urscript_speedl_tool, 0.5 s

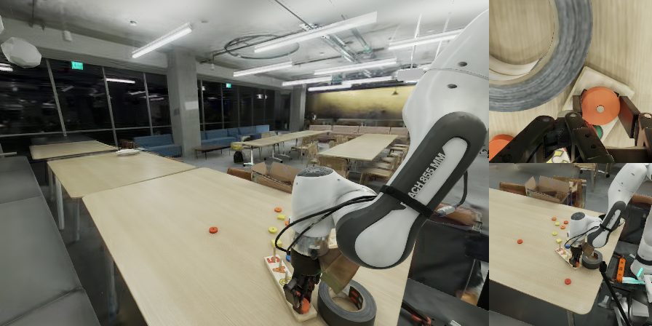R 141 461 390, 0 100 0, -74 0 -67, 36. Camera 488, 0 25 97, 100 1 0

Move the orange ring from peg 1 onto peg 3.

speedl(in_tool([0.004, 0.000, -0.025, 0.00, 0.00, 0.00]), a=5)
rq_move(255)
